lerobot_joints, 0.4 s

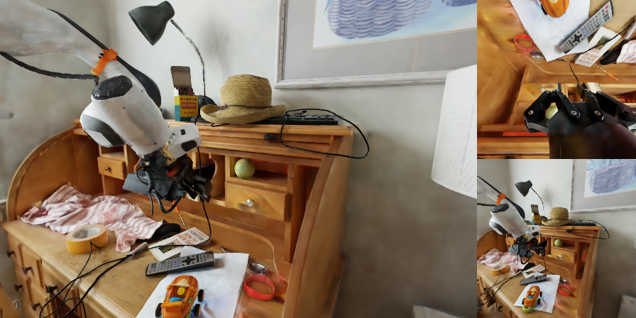R joints 5 15 -24 -122 75 159 -90, 643 -208 232, 63 7 -77, -11 99 0, 45. Camera 236 -662 454, 77 61 -20, 62 -78 0
{"j1.pos": 5.3, "j2.pos": 14.8, "j3.pos": -23.8, "j4.pos": -121.9, "j5.pos": 75.2, "j6.pos": 159.5, "j7.pos": -89.9, "grip.pos": 50}

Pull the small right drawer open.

{"j1.pos": -7.7, "j2.pos": 32.5, "j3.pos": -18.9, "j4.pos": -101.4, "j5.pos": 106.6, "j6.pos": 148.3, "j7.pos": -118.6, "grip.pos": 50}
